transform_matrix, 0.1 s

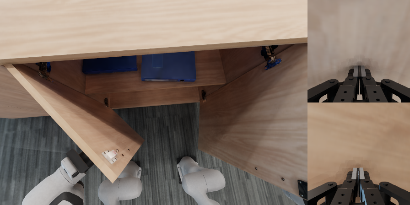R 261 -418 550, 61 75 -26, 6 -36 -93, 1. L 308 229 565, 60 -69 -40, -72 -68 10, 1. Camera 338 31 1148, 21 -2 -98, -7 -100 1
right matrix: 0.791 0.055 0.609 0.261 -0.552 -0.363 0.751 -0.418 0.262 -0.930 -0.257 0.550; gripper: 0.001
left matrix: 0.338 -0.724 0.601 0.308 -0.228 -0.683 -0.694 0.229 0.913 0.098 -0.396 0.565; gripper: 0.001

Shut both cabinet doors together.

right matrix: 0.807 0.033 0.589 0.280 -0.532 -0.392 0.751 -0.322 0.256 -0.919 -0.299 0.556; gripper: 0.000
left matrix: 0.371 -0.660 0.653 0.378 -0.262 -0.749 -0.608 0.175 0.891 0.054 -0.451 0.554; gripper: 0.000
